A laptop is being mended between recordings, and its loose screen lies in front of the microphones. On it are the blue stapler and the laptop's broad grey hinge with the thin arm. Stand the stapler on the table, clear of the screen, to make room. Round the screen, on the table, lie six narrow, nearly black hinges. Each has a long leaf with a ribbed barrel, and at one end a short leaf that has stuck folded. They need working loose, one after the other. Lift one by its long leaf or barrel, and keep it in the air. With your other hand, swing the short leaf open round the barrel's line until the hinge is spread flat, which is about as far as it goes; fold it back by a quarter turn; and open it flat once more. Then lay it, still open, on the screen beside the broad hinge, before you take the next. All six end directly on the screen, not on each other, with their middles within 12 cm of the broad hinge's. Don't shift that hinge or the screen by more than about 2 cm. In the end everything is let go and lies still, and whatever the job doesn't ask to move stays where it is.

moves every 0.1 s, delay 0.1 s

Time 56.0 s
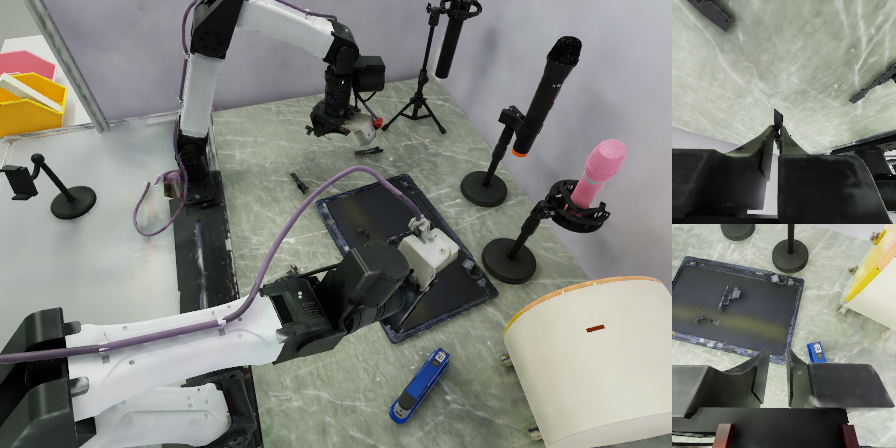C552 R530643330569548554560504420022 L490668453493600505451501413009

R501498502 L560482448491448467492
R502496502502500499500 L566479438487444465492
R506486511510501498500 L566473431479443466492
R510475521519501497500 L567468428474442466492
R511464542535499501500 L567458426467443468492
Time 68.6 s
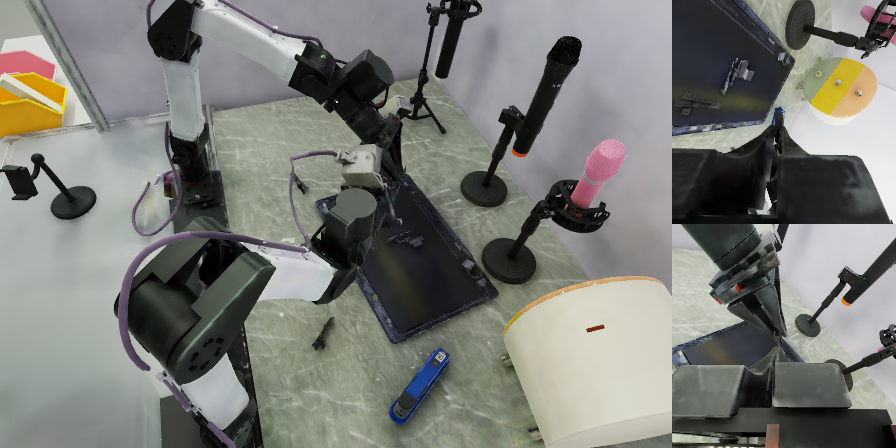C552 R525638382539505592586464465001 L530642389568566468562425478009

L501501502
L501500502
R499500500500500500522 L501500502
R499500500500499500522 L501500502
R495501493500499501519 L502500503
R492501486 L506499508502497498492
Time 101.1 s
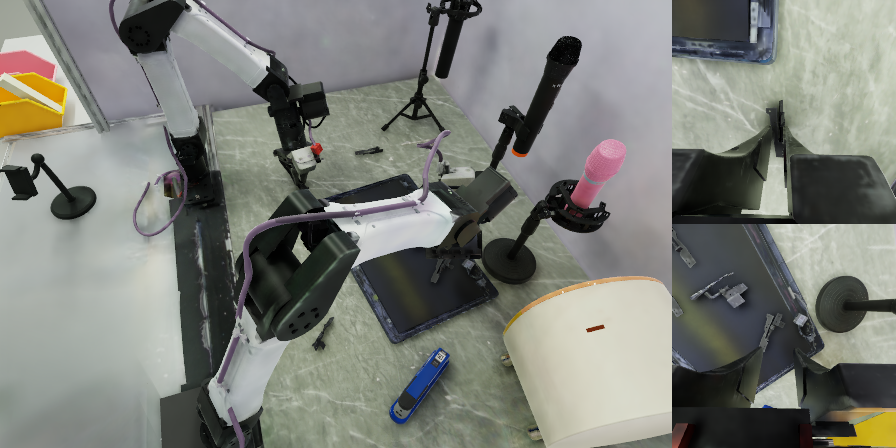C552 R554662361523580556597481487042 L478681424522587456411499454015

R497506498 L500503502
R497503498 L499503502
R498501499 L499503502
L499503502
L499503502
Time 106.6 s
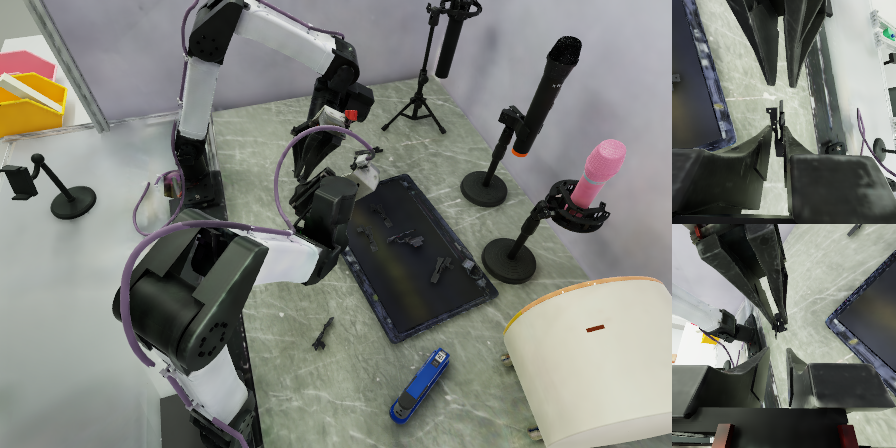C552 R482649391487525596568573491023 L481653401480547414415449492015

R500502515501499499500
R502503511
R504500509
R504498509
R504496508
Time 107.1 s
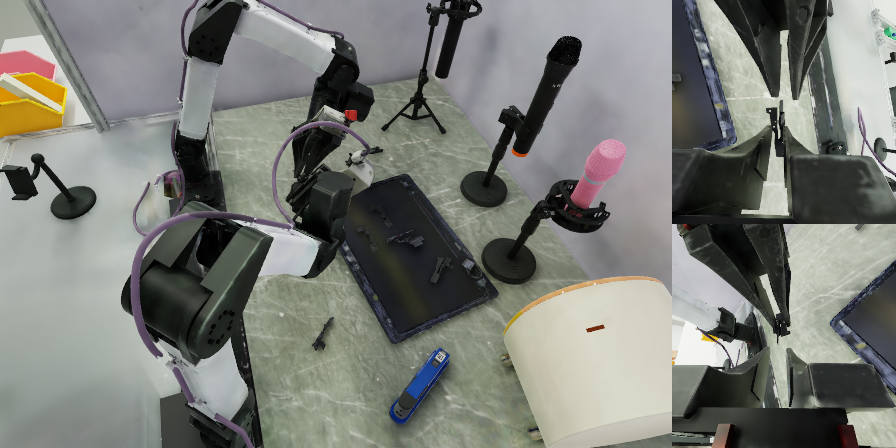C552 R481650394485526595568573491023 L481653401480548415414449492015

R504496508
R503497508
R503497508
R503497507
R502498504
R502498502
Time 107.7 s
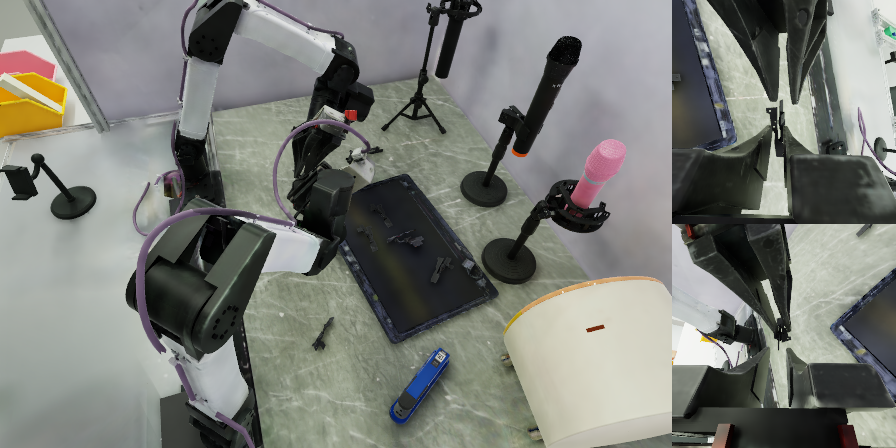C552 R481650395485524596569572492023 L481653402480548415414449492015

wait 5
R500501500500500499500
R500500501501499498500
R500501501
R500501501
R500501501501499499478
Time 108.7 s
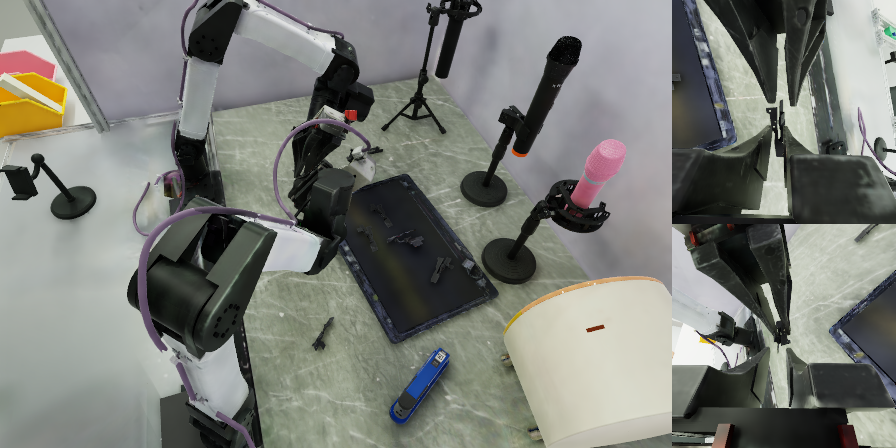C552 R482650396486524596570571493023 L481653402480548415414449492015

R500500500501499499478
R499499500500499499487
hold
hold
hold
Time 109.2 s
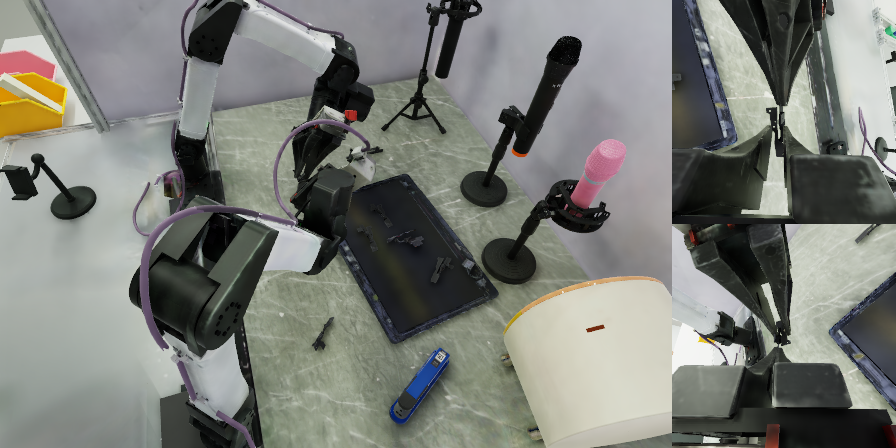C552 R482650396486523596570571493001 L481653402480548415414449492015

hold
R500499500500499499500
R499497500503496493500
R499496500506494487500
R498495500511488473500
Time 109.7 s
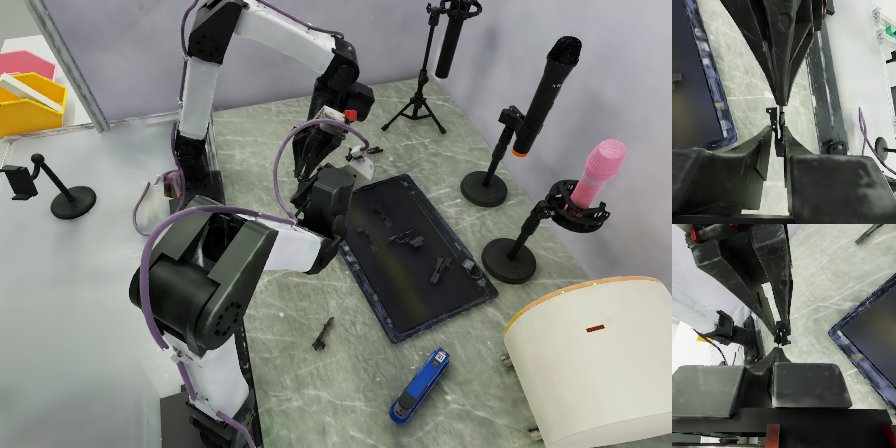C552 R482650396485523596572569494001 L481653402480548415414449492015

R497494500515483462500
R495496499519478451500
R494498498522474445500
R493501497523471441500
R493504496523470440500
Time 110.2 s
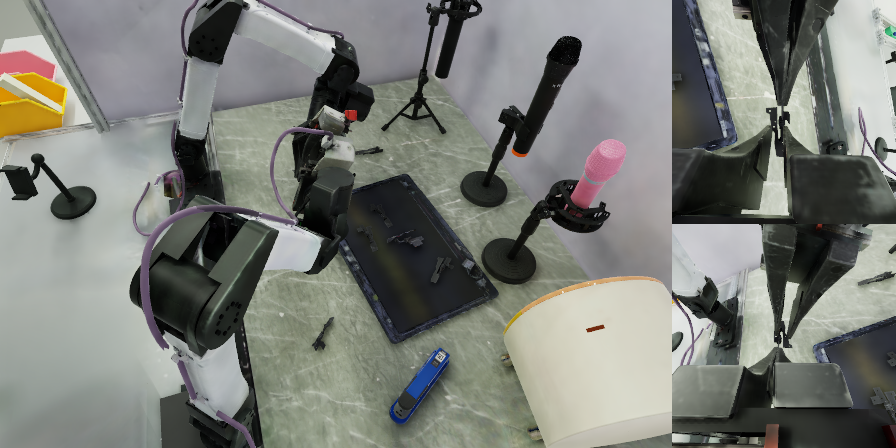C552 R481649396474518595594529520001 L481653402480548415414449492015

R493508494523469439500
R492511493522469440500
R492514491520469441500
R492516490519469442500
R493514490517471446500
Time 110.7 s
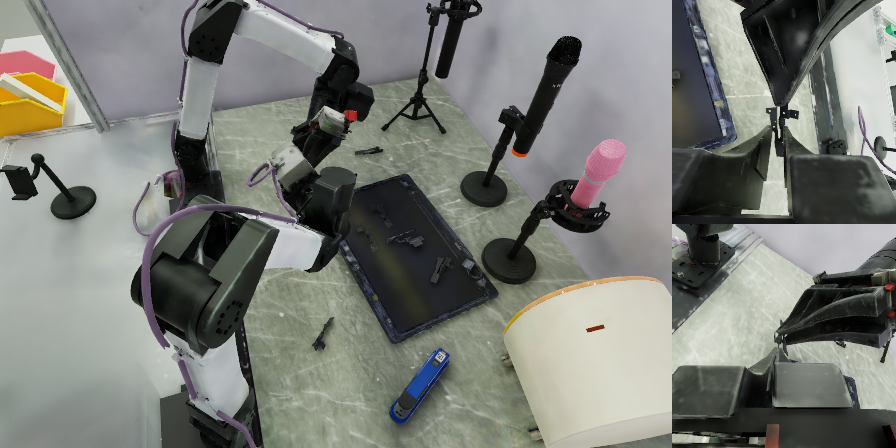C552 R480650396455520587573453549001 L481654402479549415414449491015

R494511490516473449500 L501499498
R496506492513479461500 L501498497
R498502494511484470500 L501498496
R498500494506490483500 L500498496
R498499495504494491500 L501498496
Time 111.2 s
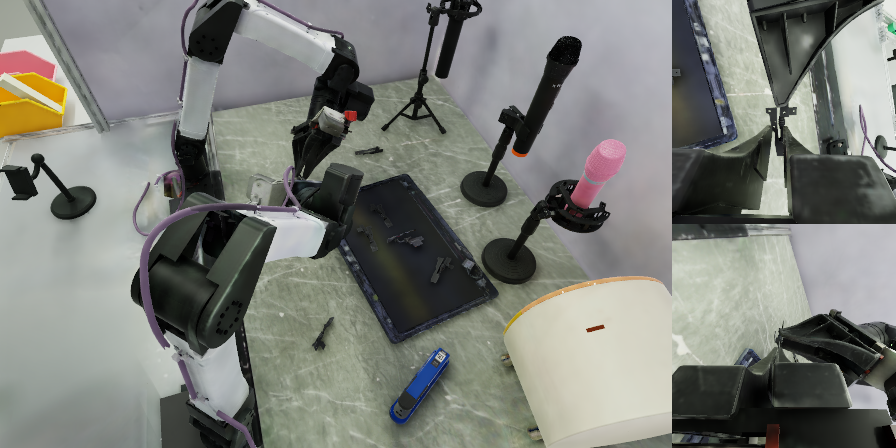C552 R479651396447531579523416549001 L481654403479550416414449491015

R498499496502497497500 L501498496
R499498496 L500498497
R500494498499501506500 L500498497
R502490501498504512500 L500498497
R503486502494511526500 L500498497
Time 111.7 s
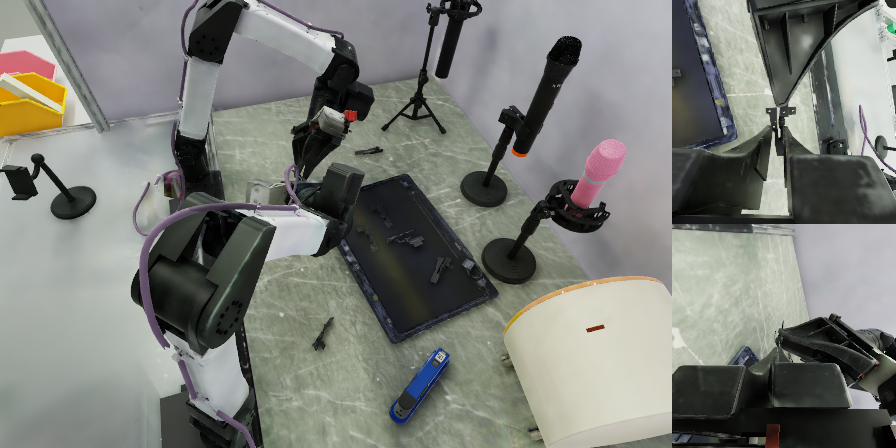C552 R479651396446533578518415549001 L481654403479550416414449491015

R504482504491516538500 L501498497
R505483503487522549500 L501499497
R506485503485525555500 L501499497
R507489502483528559500 L501499497
R507493501481530562500 L502500498
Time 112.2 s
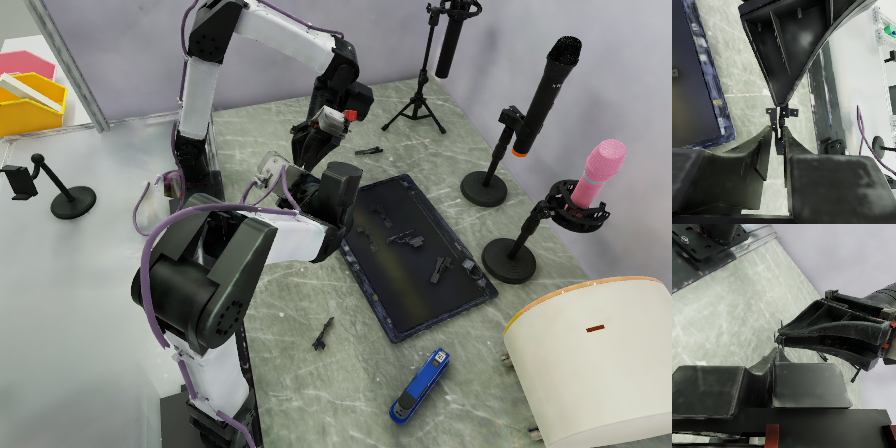C552 R479650396450523584563444553001 L480653402479549415415448491015

R508496501480531563500 L503501498
R508499501479531564500 L503501499
R507502500481528558500 L503501500
R506503500483526552500 L503502500
R505503500488520538500 L503502500
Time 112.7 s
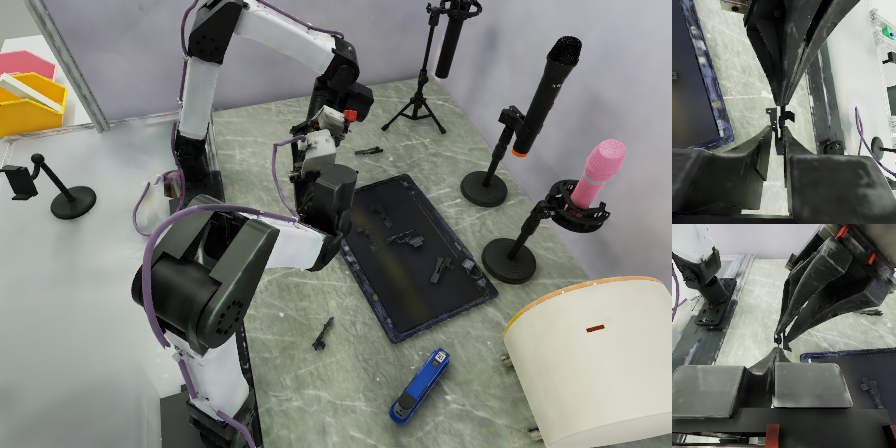C552 R480649396467518593594512532001 L480653402479548415415448492015

R504502499492514527500 L502502500
R502502499496509517500 L502501500
R501502499499506510500
R501501499501504505500
R500501499502502502500
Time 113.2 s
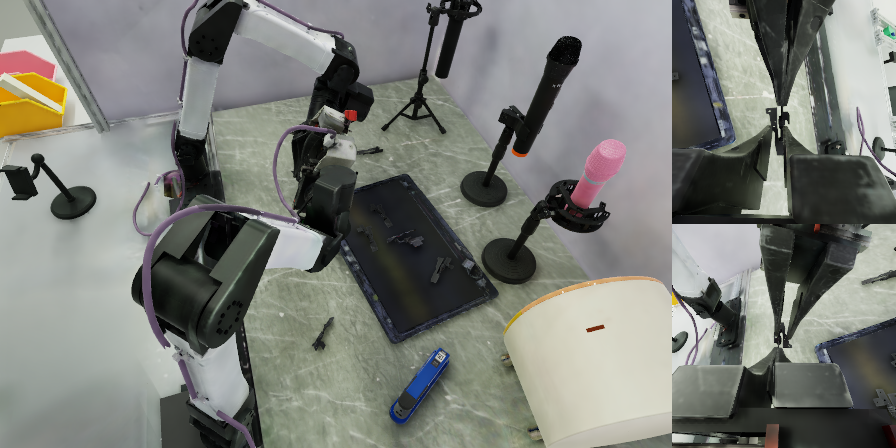C552 R481649396474519595591539517001 L481653402479548415415448492015

R499500498505497492500
R498499498508493483500
R496501498513485468500
R494502497517480457500
R493505496520475447500
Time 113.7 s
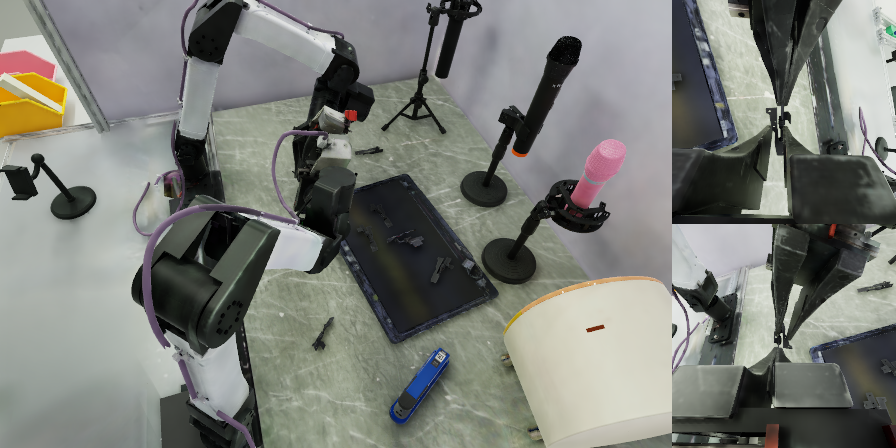C552 R481649396472518594594524523001 L481653402480548415414449492015

R492508494522472443500
R492512493522470440500
R492515491521469439500
R492515491520469440500
R491515490518470442500 L498499501
